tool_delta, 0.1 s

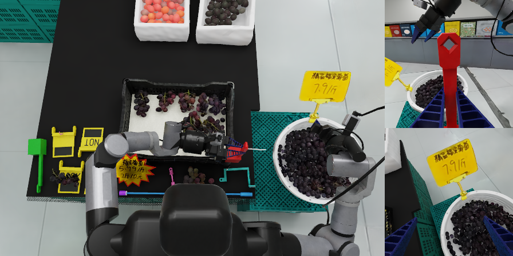R 544 1046 331, 21 67 72, 91 13 -38, 103. L 212 1073 242, 99 1 -15, -15 2 -99, 19. Camera 1394, 1 96 29, 100 -2 0

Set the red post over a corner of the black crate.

R500500500500500500500 L481500498502501500485
